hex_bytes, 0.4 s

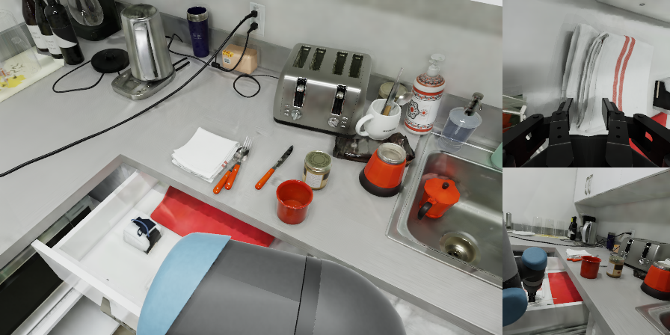R -93 892 391, -51 82 28, -71 -58 40, 35. Camera 754, 1 73 68, 100 -1 0

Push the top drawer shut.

8AF9404BA89572A7C2784
